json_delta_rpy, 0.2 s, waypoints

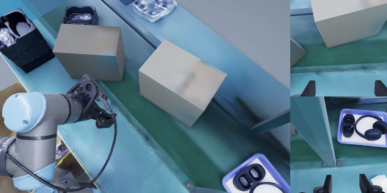R 371 -222 402, 50 -4 -87, -5 -100 1, 45. L 385 278 405, 51 3 -86, -4 -100 -6, 87. Camera 329 20 1026, 26 29 -92, 75 -67 0

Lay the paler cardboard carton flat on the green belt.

{"right": {"position": {"x": 9.7, "y": 71.4, "z": -14.3}, "rotation": {"roll": 2.2, "pitch": -1.6, "yaw": -4.8}, "grip": 0.06}, "left": {"position": {"x": 18.3, "y": 11.8, "z": -16.6}, "rotation": {"roll": 3.9, "pitch": -2.4, "yaw": -3.5}}}
